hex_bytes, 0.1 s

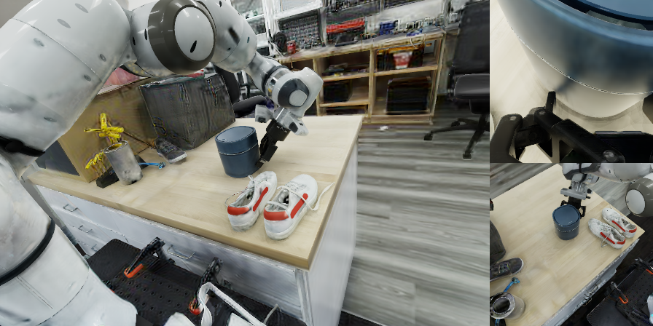R -45 413 773, -67 74 0, 3 3 100, 87. Camera 431, -10 47 88, 98 21 0

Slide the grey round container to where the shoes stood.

85B80685480D7FF7F0000
